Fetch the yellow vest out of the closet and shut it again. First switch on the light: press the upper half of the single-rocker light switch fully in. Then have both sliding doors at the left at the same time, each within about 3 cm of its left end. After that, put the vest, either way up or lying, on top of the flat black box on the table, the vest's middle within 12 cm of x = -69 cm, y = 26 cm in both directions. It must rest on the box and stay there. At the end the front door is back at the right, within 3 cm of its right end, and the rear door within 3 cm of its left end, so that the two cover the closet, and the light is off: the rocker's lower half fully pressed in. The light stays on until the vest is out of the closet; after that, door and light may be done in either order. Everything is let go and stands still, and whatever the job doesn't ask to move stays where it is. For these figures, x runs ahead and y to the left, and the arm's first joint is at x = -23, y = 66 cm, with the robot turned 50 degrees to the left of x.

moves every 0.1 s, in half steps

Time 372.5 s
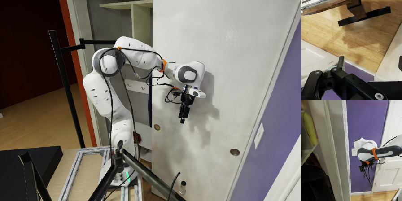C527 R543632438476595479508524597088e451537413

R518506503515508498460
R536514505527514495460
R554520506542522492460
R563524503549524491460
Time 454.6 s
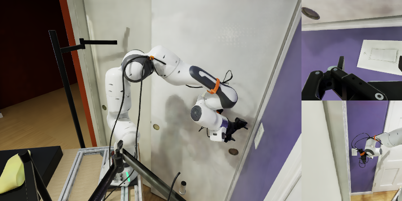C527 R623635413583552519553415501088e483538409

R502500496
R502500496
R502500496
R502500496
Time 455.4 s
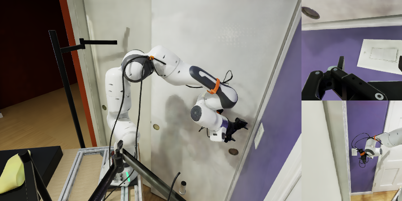C527 R623635412583552519553415501088e483538409

done
